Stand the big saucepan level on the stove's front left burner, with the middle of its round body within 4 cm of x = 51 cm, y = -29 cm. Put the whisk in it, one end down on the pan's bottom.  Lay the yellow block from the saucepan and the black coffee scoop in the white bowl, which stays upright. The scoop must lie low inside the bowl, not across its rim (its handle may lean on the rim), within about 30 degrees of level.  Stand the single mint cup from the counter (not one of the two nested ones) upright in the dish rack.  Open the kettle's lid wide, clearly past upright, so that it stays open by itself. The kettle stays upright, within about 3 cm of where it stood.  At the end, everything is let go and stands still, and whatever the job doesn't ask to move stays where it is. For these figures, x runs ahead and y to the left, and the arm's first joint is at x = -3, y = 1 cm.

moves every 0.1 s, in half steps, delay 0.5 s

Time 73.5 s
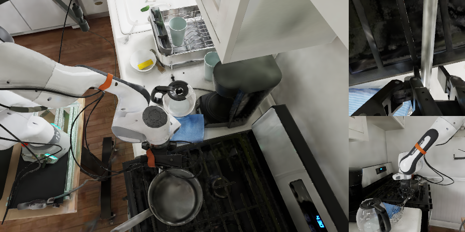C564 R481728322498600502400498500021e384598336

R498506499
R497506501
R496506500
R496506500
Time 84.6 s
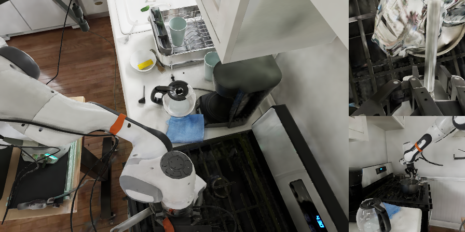C564 R499698251502594465400501499034e393604324

R442478601504502505500
R446484579504502505500
R445486581
R443490584
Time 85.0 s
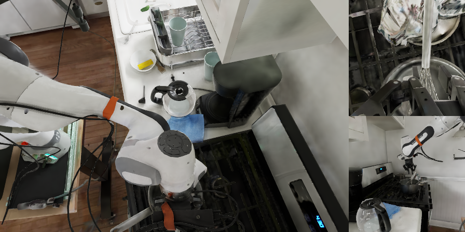C564 R498688261502594465400502498034e388601328

R440492597
R446494579
R442494582
R439498582
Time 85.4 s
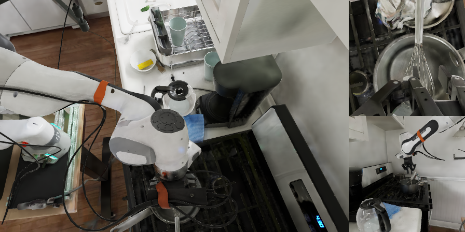C564 R494686272502594466400502498034e381598332

R437500590502502504500
R445498574
R442500577
R440502581
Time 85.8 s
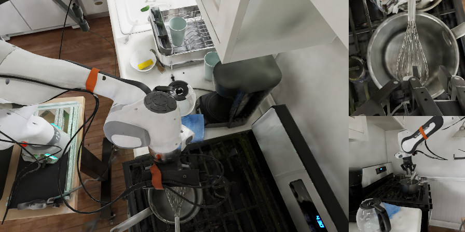C564 R490685284502594467400502498034e376595336

R436506592
R444504576
R442504577502502504500
R440506578504502505500
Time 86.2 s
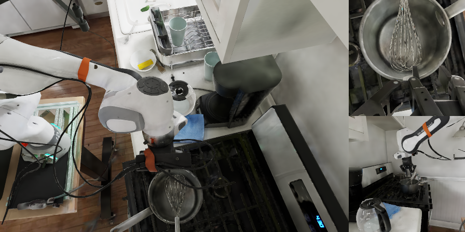C564 R486686295503595467400502497034e370594339

R436508587504502505500
R445506574505504503500
R442508577505504503500
R439510582505504503500
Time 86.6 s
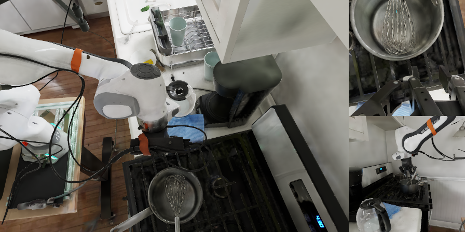C564 R482687306503594467400502497034e365593341

R436514592507504504500
R444510576507504504500
R442512577505504503495
R441512579505504503495
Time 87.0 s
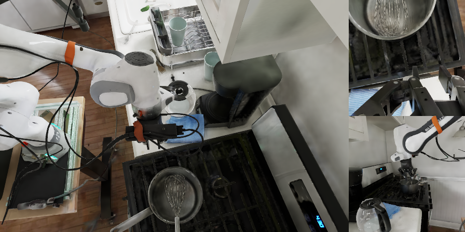C564 R477689316503594467400501496034e360592343

R438516589505504503500
R446512572505502503500
R445514574505502503500
R442516577507504504500
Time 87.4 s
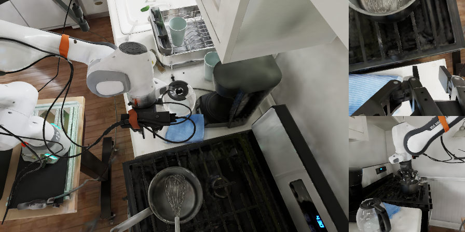C564 R473691327503595468400501496032e356592345

R441518588507504504500
R447514570504504505500
R448514572504504505500
R446516575504504505500
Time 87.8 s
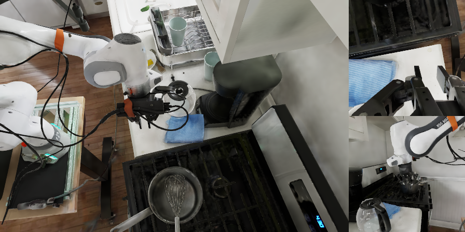C564 R468693338503595469400502495029e353592346

R444520586504504505500
R451516568504504505500
R452518569504504505500
R453520572504504505500
